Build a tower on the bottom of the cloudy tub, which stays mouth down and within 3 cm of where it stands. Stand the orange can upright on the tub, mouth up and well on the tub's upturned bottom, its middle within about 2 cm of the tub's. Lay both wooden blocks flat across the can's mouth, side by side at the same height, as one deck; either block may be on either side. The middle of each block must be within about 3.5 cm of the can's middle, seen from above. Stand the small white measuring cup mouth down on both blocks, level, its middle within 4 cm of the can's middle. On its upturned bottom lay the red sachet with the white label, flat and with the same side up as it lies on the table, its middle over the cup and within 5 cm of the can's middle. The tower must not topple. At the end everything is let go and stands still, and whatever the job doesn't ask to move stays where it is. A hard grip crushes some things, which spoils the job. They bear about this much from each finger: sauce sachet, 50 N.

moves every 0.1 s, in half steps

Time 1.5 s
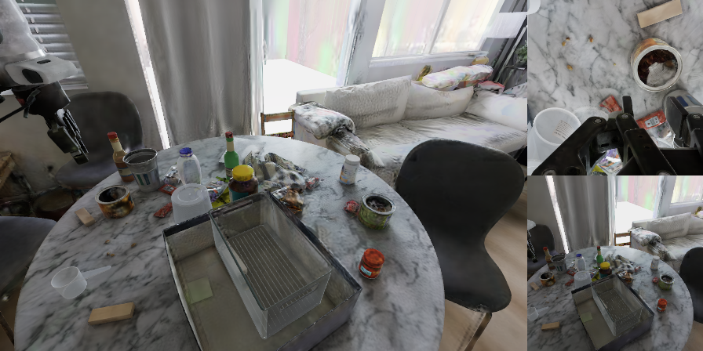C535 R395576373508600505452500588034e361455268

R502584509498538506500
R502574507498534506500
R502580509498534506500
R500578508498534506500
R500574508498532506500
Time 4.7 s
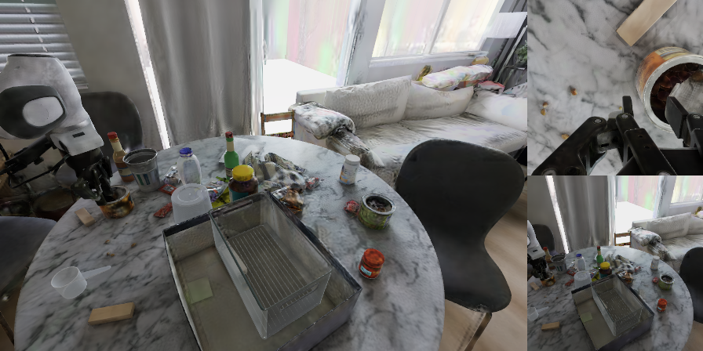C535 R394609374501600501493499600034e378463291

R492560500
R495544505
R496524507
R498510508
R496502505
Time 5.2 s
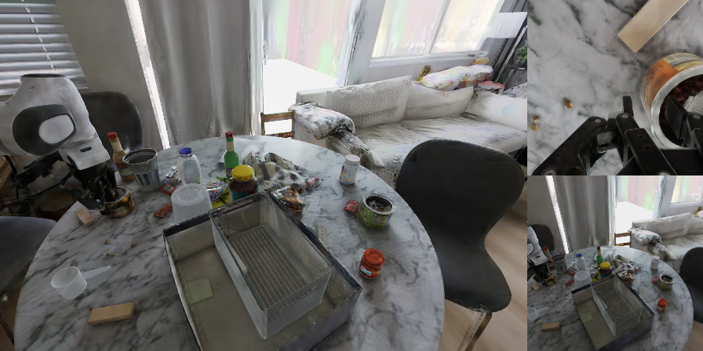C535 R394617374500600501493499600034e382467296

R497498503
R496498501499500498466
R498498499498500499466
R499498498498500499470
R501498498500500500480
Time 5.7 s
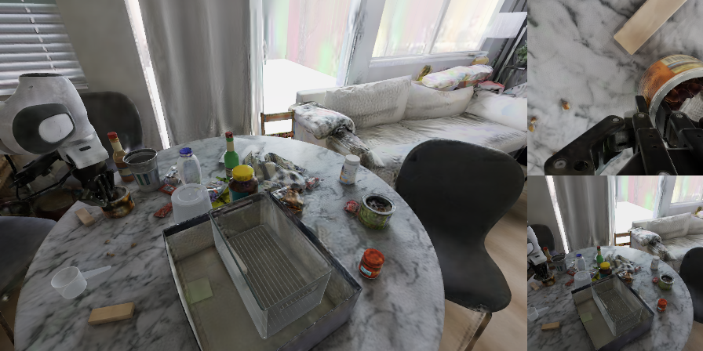C535 R393616375500600501493499600010e382467296

R501498496500500500490
R501500496498500499494
R501500496498500499495
R501500496498500499495
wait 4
R501464496
R503430497
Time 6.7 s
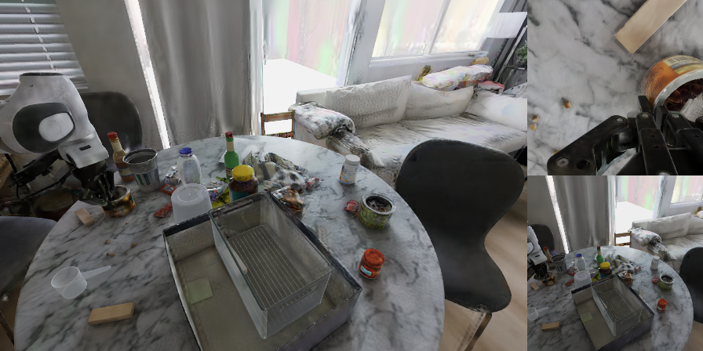C535 R394616375501600500493500600005e381467296

R525390492
R544358491
R567346483
R582348473506496502495
R593364463505496504495
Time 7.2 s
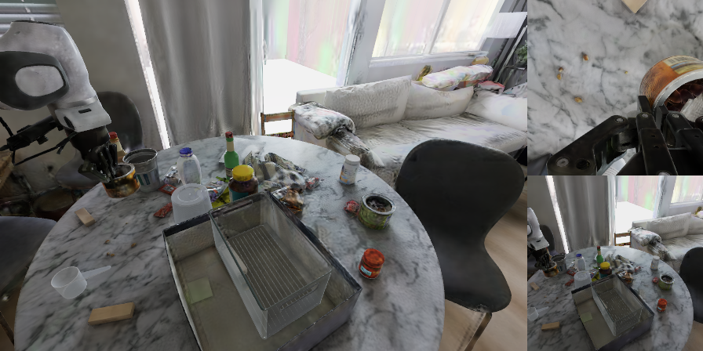C535 R405593372502600499495501600005e374459283

R600380459503496503495
R594406460503496503495
R584428465503496503495
R574444471505494505495
R550462483505494505495
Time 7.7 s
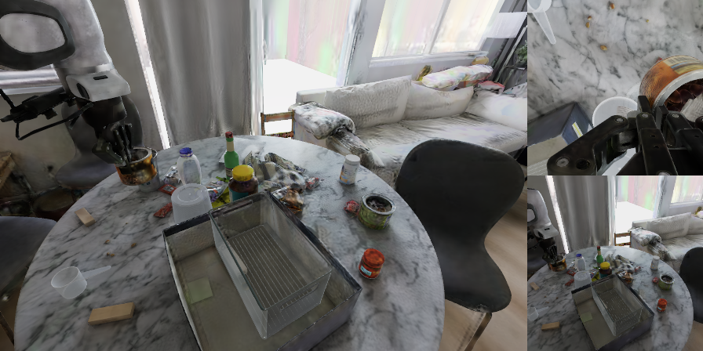C535 R424578364502600498495502600005e370456274

R554466484505496505495
R559470481505496505495
R571468476505496505495
R559472481505496504495
R563478482505496504495
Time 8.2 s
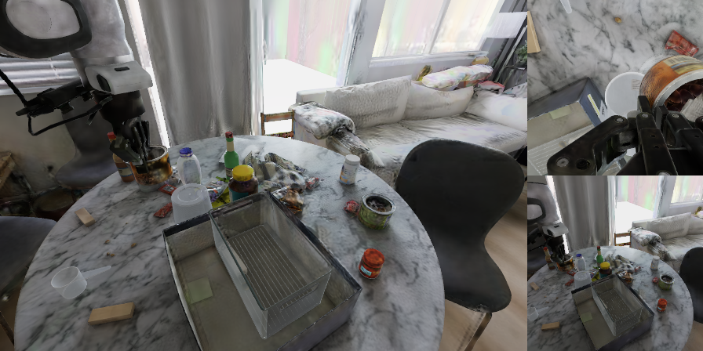C535 R437573359502600498495502600005e372456273

R565484481505496504495
R572486478505496504495
R564490485505496505495
R560502492505494505495
R552510500505494505495
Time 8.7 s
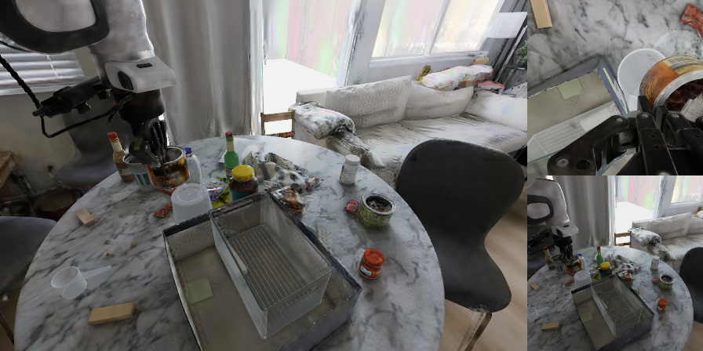C535 R449571352502600499495502600005e374457272

R545514504503494505495
R540514507503496503495
R535512508505496504495
R531510509505494504495
R529508508506494502495
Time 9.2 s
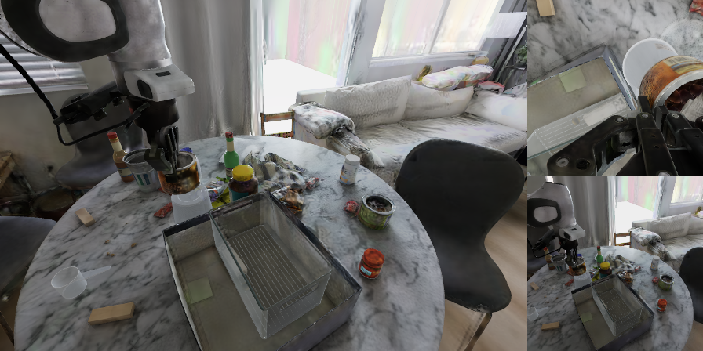C535 R454574351501600498495502600005e378458274

R528506510506494502495
R528506510506496502495
R528506510506496502495
R523506513506496502495
R517504513506494502495
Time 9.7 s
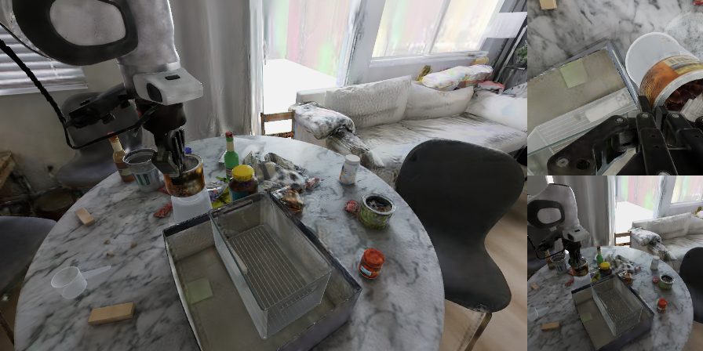C535 R457574350500600498495502600005e380458275

R512502516506494500495
R510502515506494500495
R510500515506496500495
R510500515506496500495
R510502515506496500495
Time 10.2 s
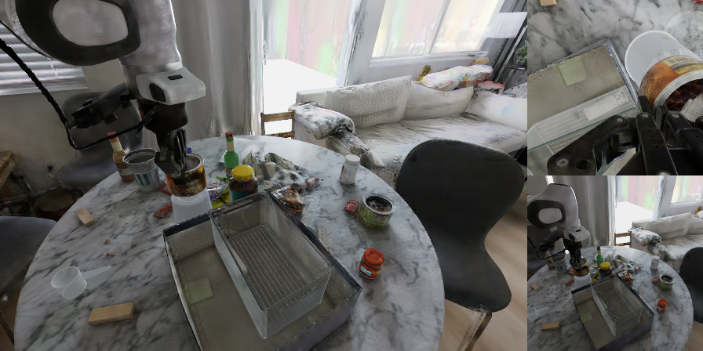C535 R458574350501600499494501600005e380458275

R507502512
R502504509
R498502506
R497500503
hold
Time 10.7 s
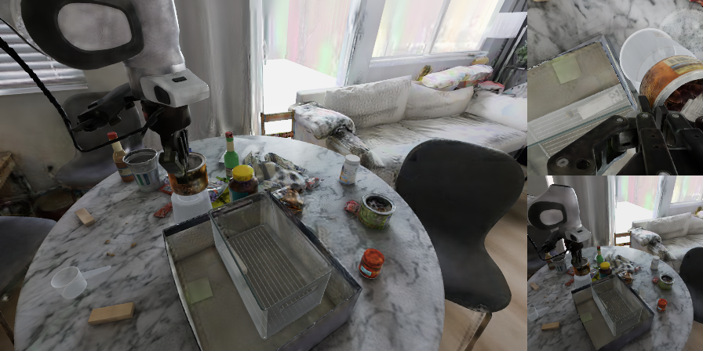C535 R459575351501600501492499600005e381459275

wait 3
R499512502
R498524506
R498532506
R497538503
R498534501
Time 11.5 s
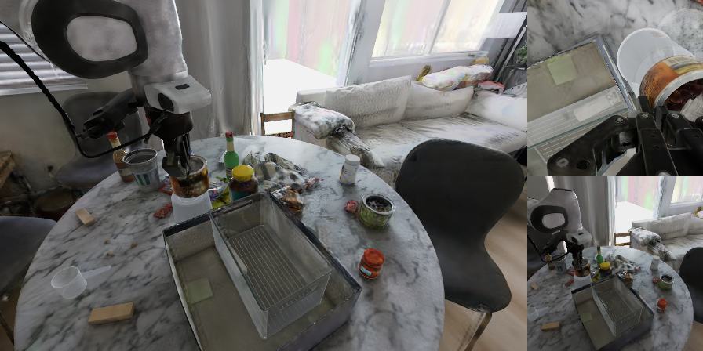C535 R459578353500600501492499600005e383459277

R497526497
R497516497
R495508495
R495506495
R495504495
R495504495
R495504495
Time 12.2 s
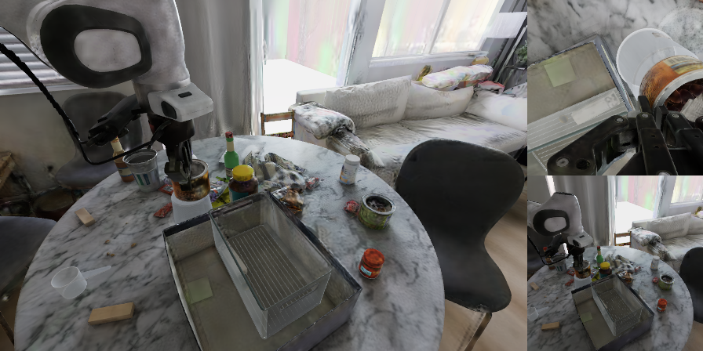C535 R459581353500600501492499600005e384460278

R495502495498502499531
R497500497498502499531
R499498498498502499529
R499498498498500499519
R499498498498500499510
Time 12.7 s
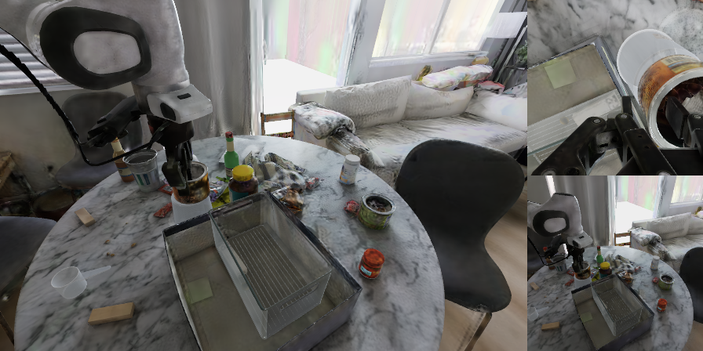C535 R459581353500600501493499600035e384460278

hold
hold
R499498496
R499498496
R499498496
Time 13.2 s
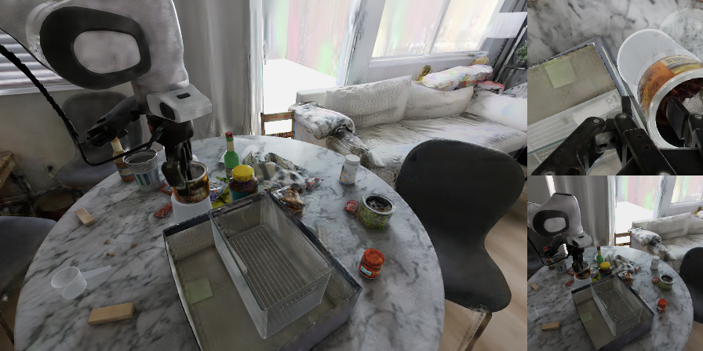C535 R459581353500600501493499600036e383460277

R499498496
hold
R499468498
R499438498
R494406484500500500520
R491386473500500500520
R474418451500500500516
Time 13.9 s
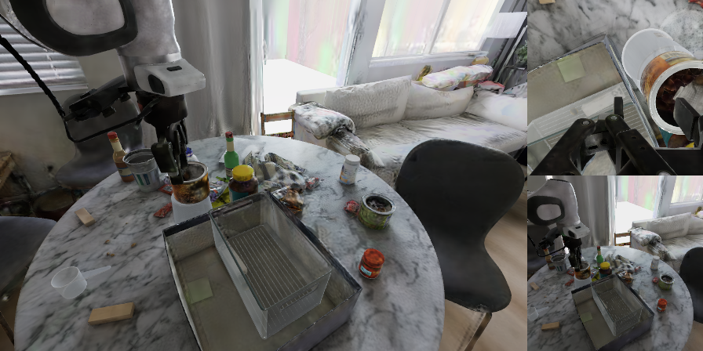C535 R458569350501600500494500600053e378458273

R459458437501498502507
R446498425
R454514442
R453526445504496507500
R452530447506496510500
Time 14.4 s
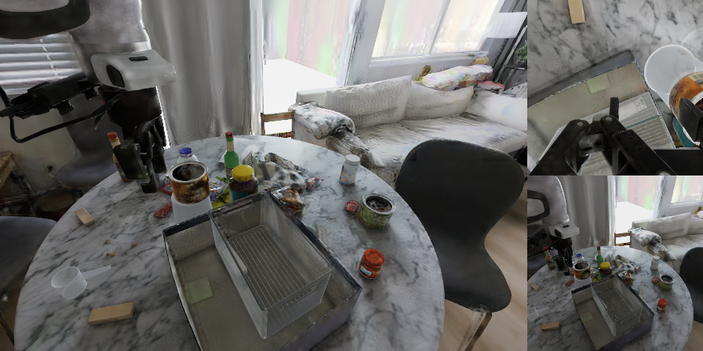C535 R452567339501600497494503600056e369455266

R448536442505494512500
R462528458506494510500
R463532461508494510500
R461538460509494513500
R457548453509494513500
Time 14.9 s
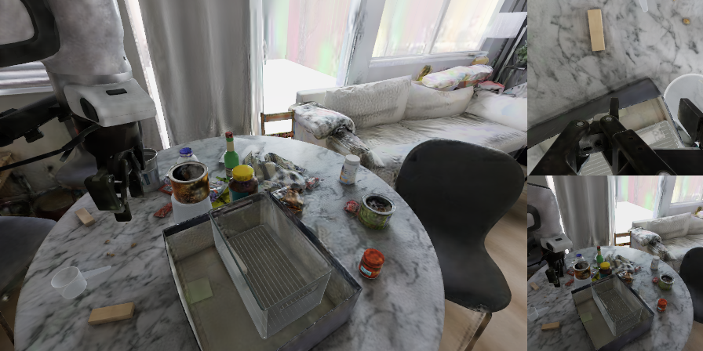C535 R442574327492600496492504600056e365454262

R470538467508496510500
R470544467508496510500
R469550469508494510500
R466562464507494512500
R476548473508496508500
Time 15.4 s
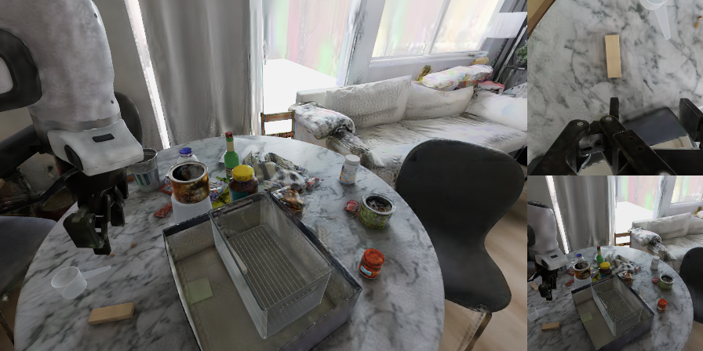C535 R435583318485599494489504599056e365454261

R480554476508496510500
R481564478508496510500
R480578476507496512500
R488564484506496510500
R491572487505496512500
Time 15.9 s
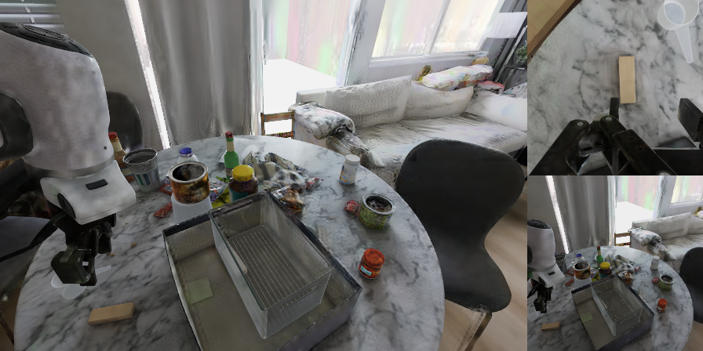C535 R429594312479597494487503599056e368455262

R494578490505496512500
R496584491506496514500
R500574494505498512500
R505570497506498510500
R508562502506498508500
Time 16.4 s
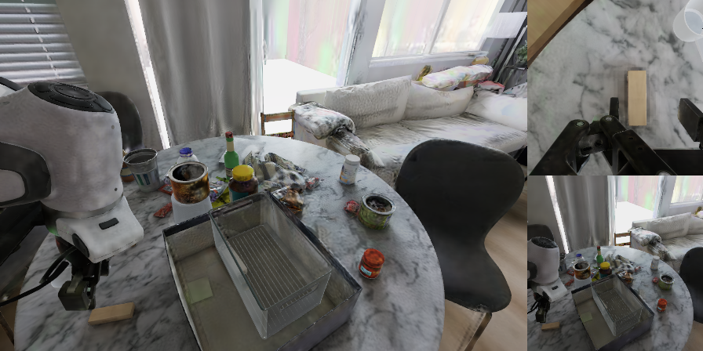C535 R426605309472596493485503599056e375456267

R509556505506498508500
R513550506504498507500
R514542508505500505500
R518536511505500505500
R520534512505500504500
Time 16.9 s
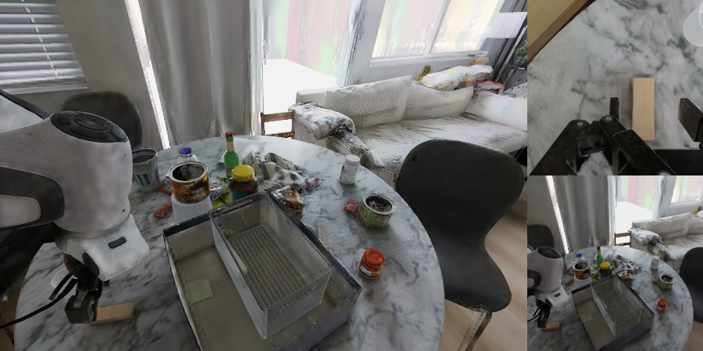C535 R424612307469595492484503599056e381458272

R520532512505500504500
R520532512507500504500
R518530511507500504500
R520524512505500504500
R520520512506500502500
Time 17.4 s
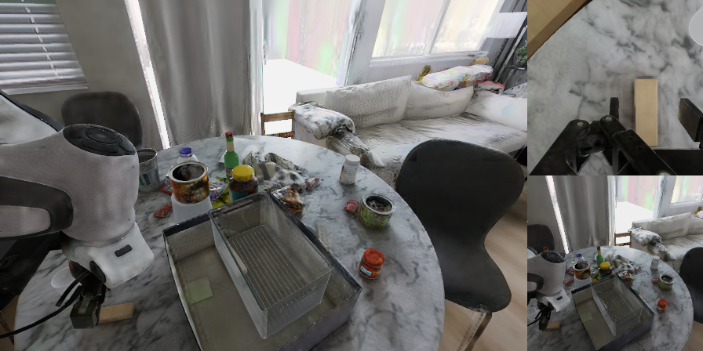C535 R424615307467594492483503599056e385459274

R519514514506500502500
R520512512506502500500
R520512512506502500500
R520512512506502500500
R516510511
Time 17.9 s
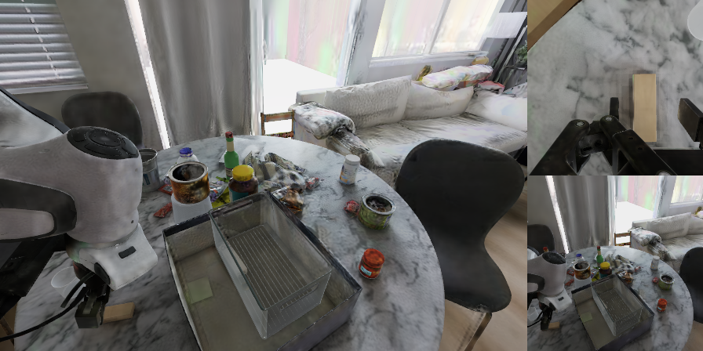C535 R425616307467594493484501599056e386460275

R511508507
R505506505
R501502504
R497500503
R497498503
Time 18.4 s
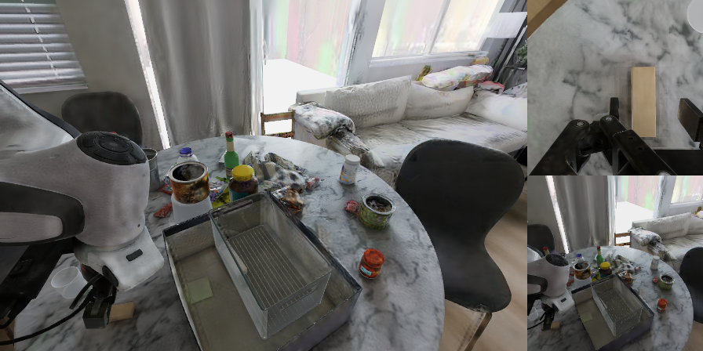C535 R427617308467594494484500599056e388461276

R498496501
hold
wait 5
R498512499500498500500
R498526499
R499536498
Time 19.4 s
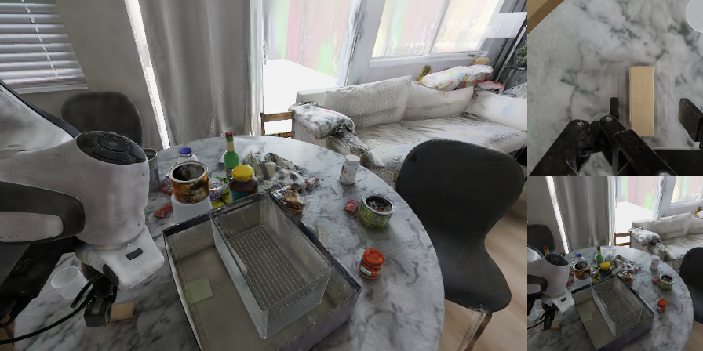C535 R427618309467594495483500599056e388461276

R497544497
R495542495
R497538497
R499528498
R501518498
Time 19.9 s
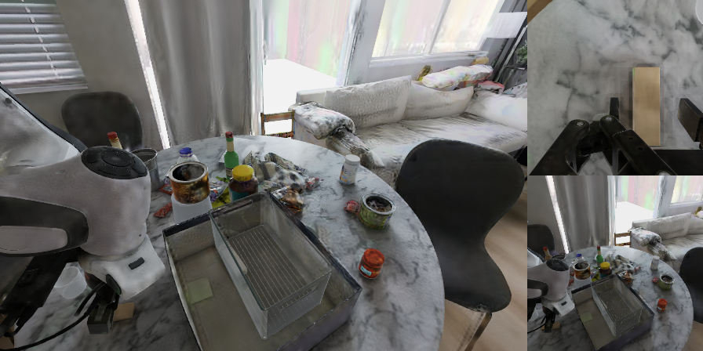C535 R426623308467594494483500599056e391463279

R502512501
R502510501
R502510501499498502460
R502510501499498502460
R502510501500498500460
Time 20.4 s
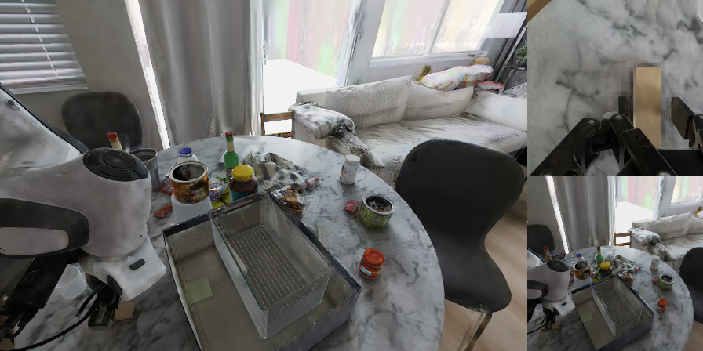C535 R426623308467594494483500599037e392463279

R502508501500498500460
R502506501500500500467
R500502500500500500476
R500502500500500500476
R498502499500500500476
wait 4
R500468500
R500434500500498500490
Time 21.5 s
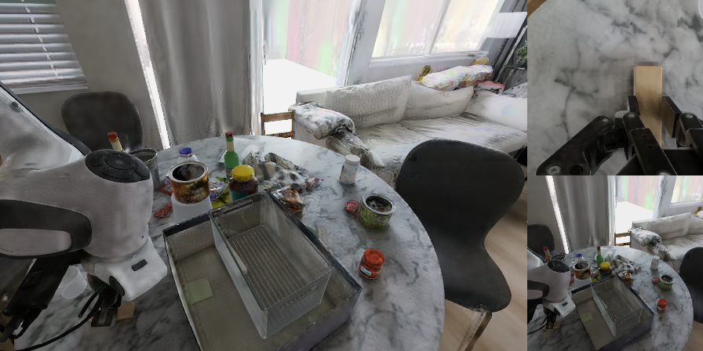C535 R427624309467594494482500598024e392463279

R509398507500482500490
R513368512499464502490
R522350518498452499490
R523346521499446498490
R525350523497444497490
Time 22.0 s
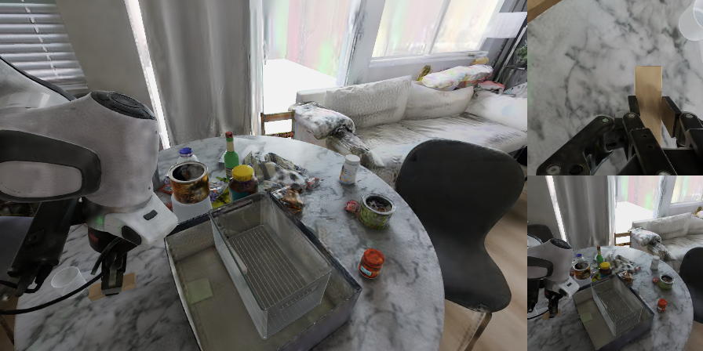C535 R431605314468594489460498592024e383459273

R526358526497442497490
R531366529494442498490
R535370532494442498490
R541378538494442498490
R547382542494442498490
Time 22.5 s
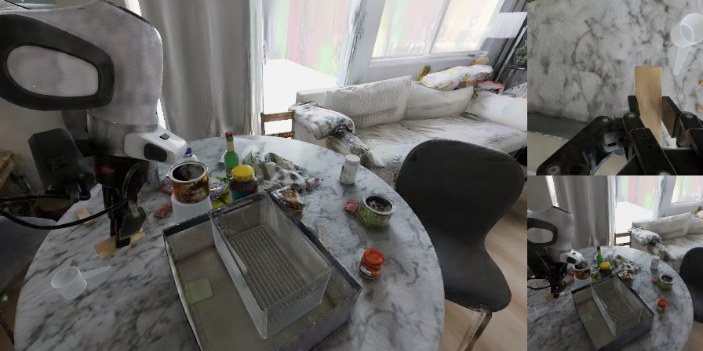C535 R437584323475595480430497571024e377457271

R553390550493444496490
R557396555493444496490
R560414560490446497490
R560430562490450497490
R555448550490460497490
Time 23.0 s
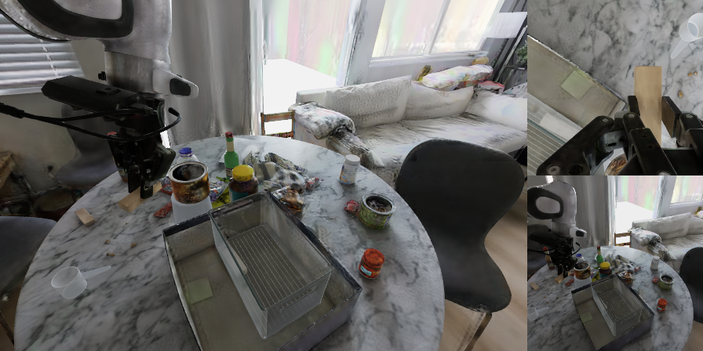C535 R445570337485595474410497543024e379458275

R556458551490462497490
R560460554490460497490
R555462548490464497490
R555468557490462497490
R553472556489464495490
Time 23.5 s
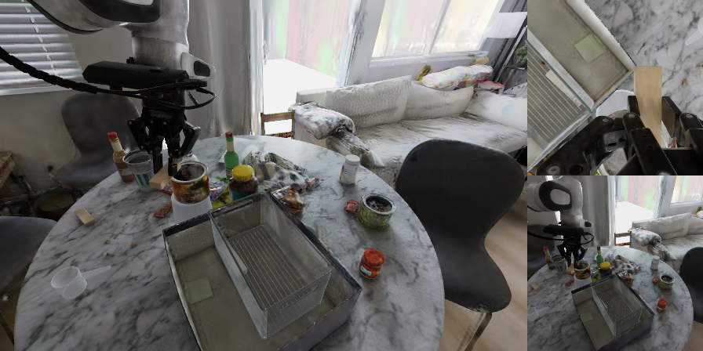C535 R453567348490595471403497523024e385461282

R552476554489466495490
R540476534491476495490
R536480527491480495490
R534480520491482495490
R533480517491482493490
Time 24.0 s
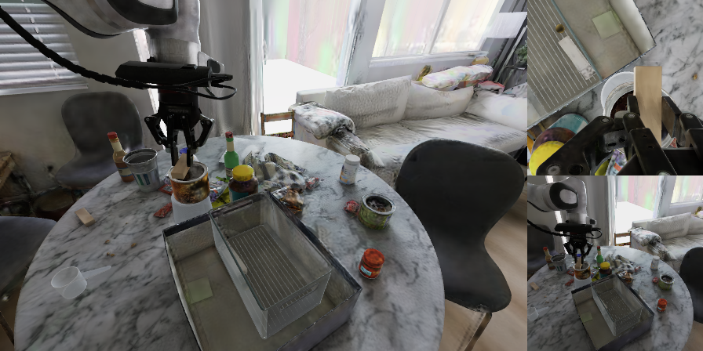C535 R459569358496595470400497504024e390466289

R529480514491484493490
R524478511491488493490
R523476508491490493490
R523476506493490494490
R523476506493490494490
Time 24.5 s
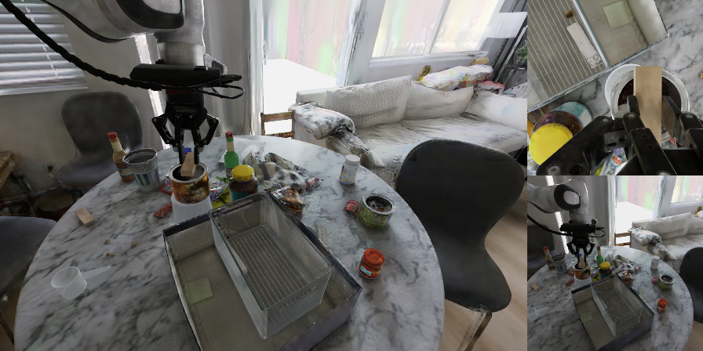C535 R461570362498595469400497496024e392468292

R522476504491490493490
R520474501492494492490
R516472496492496492490
R515470492492498492490
R513470489494498492490
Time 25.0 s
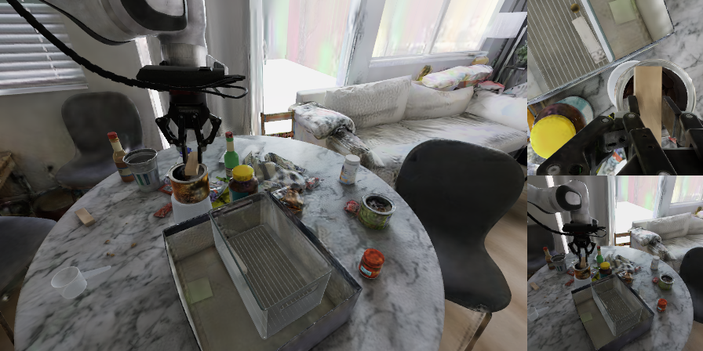C535 R462571364499595469400497493024e393470293

R513468489493500494490
R513470489493500494490
R509472490493500494490
R504480493495500495490
R500490494
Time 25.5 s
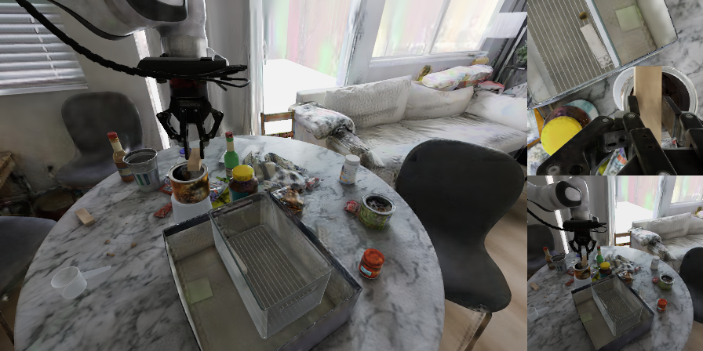C535 R464568363502594466400499492024e393470293

R497496495
R497498495
R497498495
R497498495
R499498496
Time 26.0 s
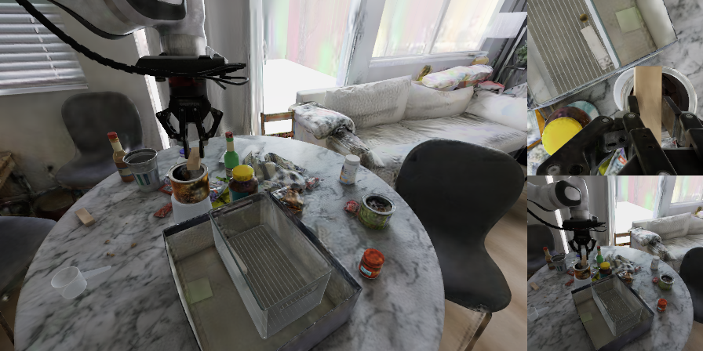C535 R464567363502594466400500492024e393470293

R499500496
R497500495
R497502497
R497502497
hold
hold
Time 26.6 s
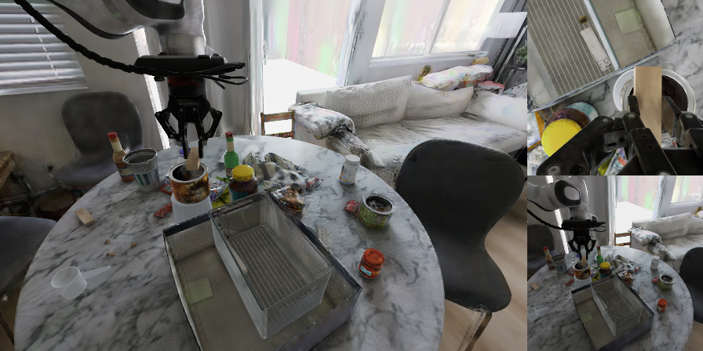C535 R463567362502594466400500493024e393469293

hold
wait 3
R503514505
R502526507
R504534507
R506540510
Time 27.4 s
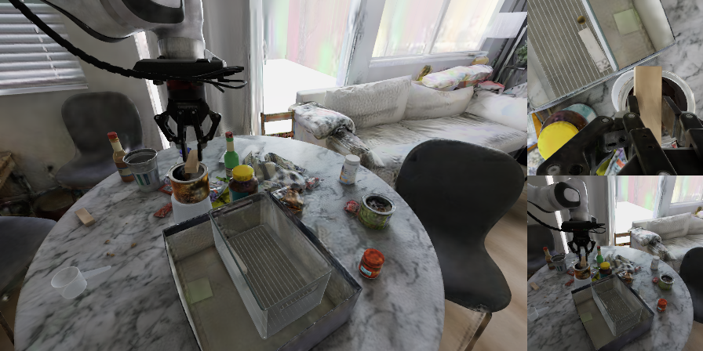C535 R463569362502594465400500493024e393469293

R508536510
R508532510
R509524511
R509518511
R509514511
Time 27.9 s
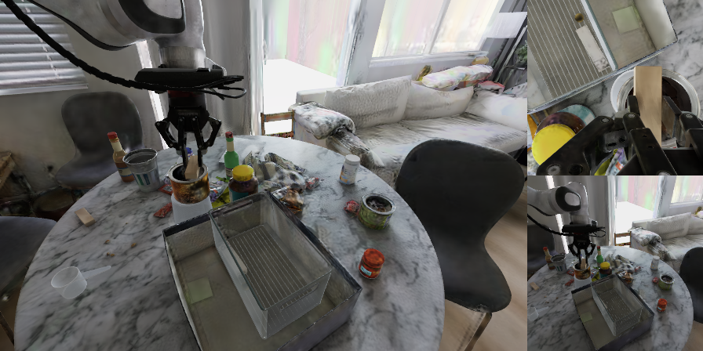C535 R462572362502594465400499493024e393470293

R509512511
R509512511
R509512511
R509512511502500501516
R508508508500500500516
R507504506500500500516
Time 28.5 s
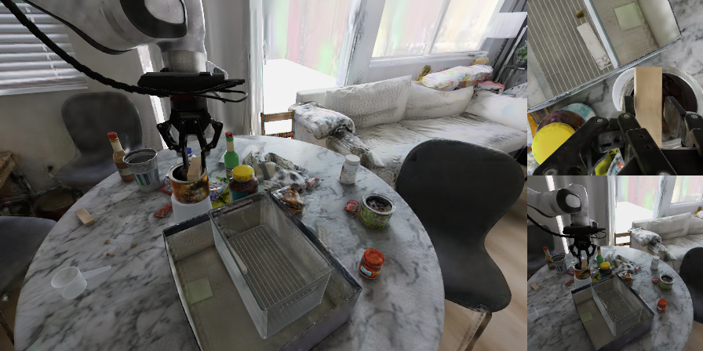C535 R463574362502594466400500493035e394470294

R505498505500500500509
R505496505
R503496505
hold
hold
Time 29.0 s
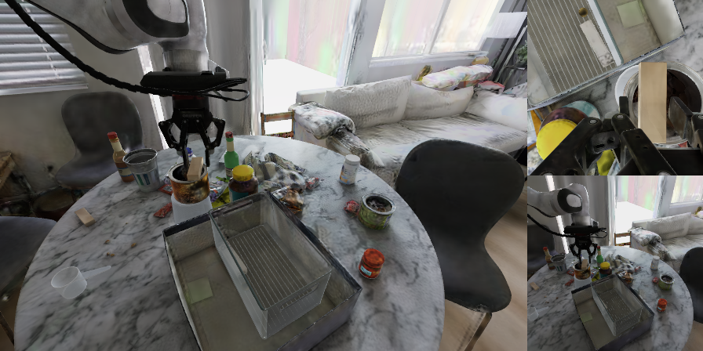C535 R464573363503594467400500493040e394471294

R497500497
R497500497
R497498497
R497466497
R495436496
R463420500500500500516
R427414503502500501516
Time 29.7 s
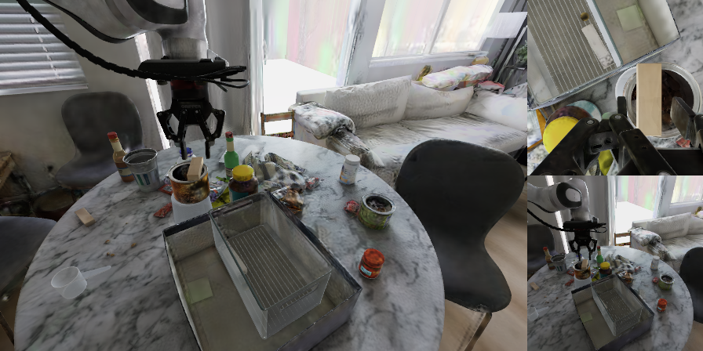C535 R463567364503594466400501493048e393470294

R399446503501498502512
R385480502
R383512495503498505500
R387536489505492505500
R393544489511486507500
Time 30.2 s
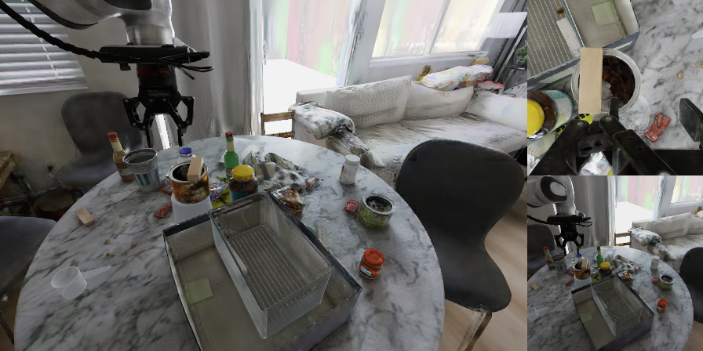C535 R446565367504594465401500489056e386466291

R397548490515482506500
R399548489515480506500
R399546489517476507500
R399546489516474509500
R402548487516474509500
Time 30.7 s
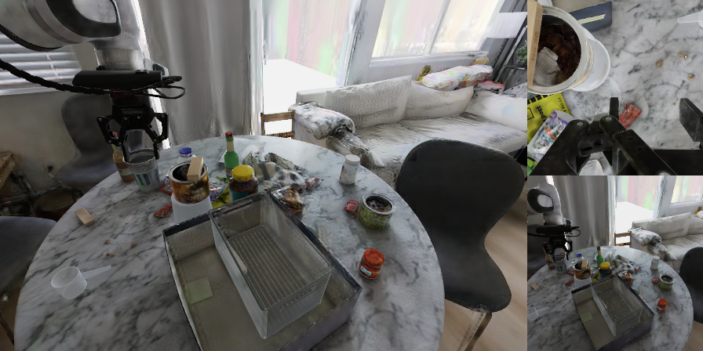C535 R430575369505596471403498476056e381463288

R404550488516474509500
R406552488516474509500
R408552489516474509500
R410552488514474508500
R410552488514474508500
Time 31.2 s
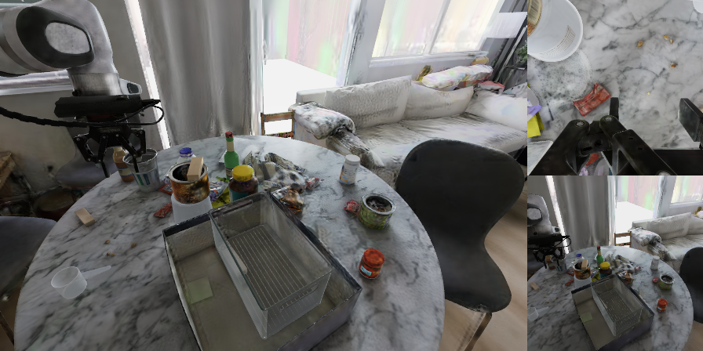C535 R414586371505597478408496460056e377461287

R412552488514474508500
R411552490516474509500
R413552491517474507500
R416552489517474507500
R418554490514474508500
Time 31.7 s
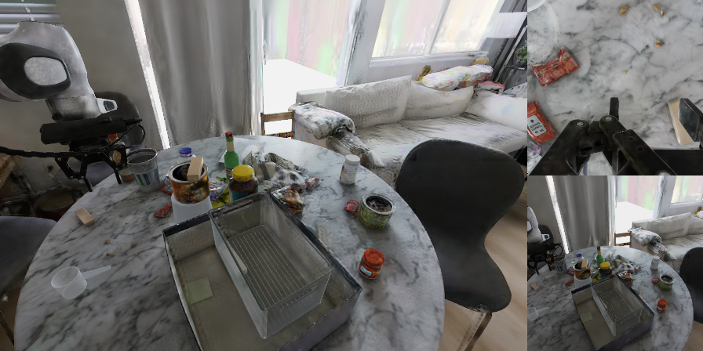C535 R399597373505599486416496445056e375461288

R419556492514474508500
R421560495514474508500
R420564497514474508500
R426562496512474508500
R447548496509480505500
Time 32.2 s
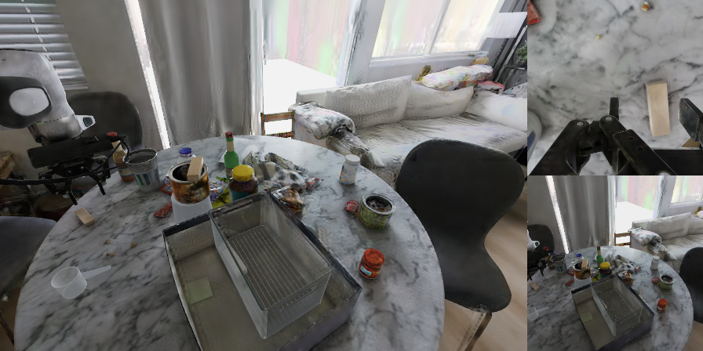C535 R384608374502600493426497433056e374463291

R459542497509482505500
R467536499510484503500
R469532498508484502500
R472528496508486502500
R474524495506488502500
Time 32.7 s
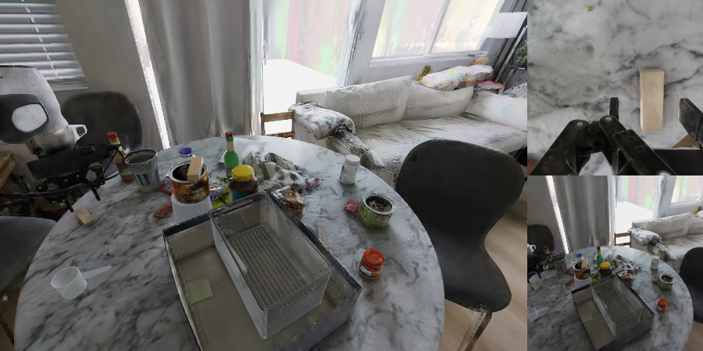C535 R378614375501600496431498427056e376465295

R479520494506490502500
R481516495506492502500
R483514495506492502500
R483514493506494502500
R485514494506494502500
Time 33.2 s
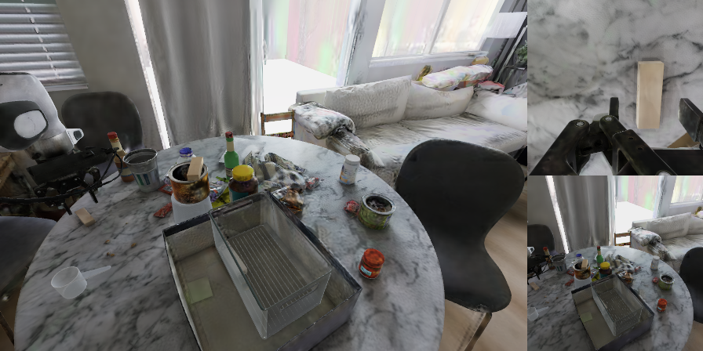C535 R375617376500600498434498425056e376466298

R489510493506496502500
R494506492506496502500
R496502491
R497500489
R499500489
